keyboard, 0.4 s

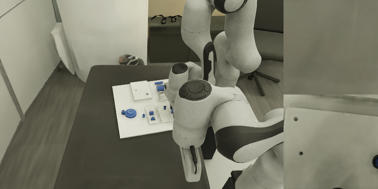R 172 881 766, 1 100 0, -30 1 95, 28. L 136 615 345, 6 100 -2, -3 3 100, 77. Camera 919, 0 71 71, 100 0 0

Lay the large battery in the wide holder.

R> a4 r10 w7 i1 q3 j1 x1
